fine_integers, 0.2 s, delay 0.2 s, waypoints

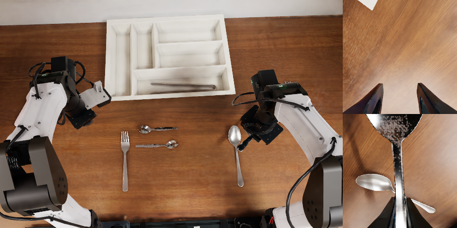R 263 -223 83, -6 1 -100, -77 -63 4, 12. L 336 285 82, 5 -1 -100, -81 -59 -3, 39. Camera 18 28 898, 37 -1 -93, -3 -100 0
26307,-22312,8262,28201,-13382,-918,1249,33564,28545,8207,-27901,14188,-785,3885

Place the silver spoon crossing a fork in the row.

23309,-17778,9218,30155,-8512,-307,0,36444,35785,8023,-28596,12436,-663,3890
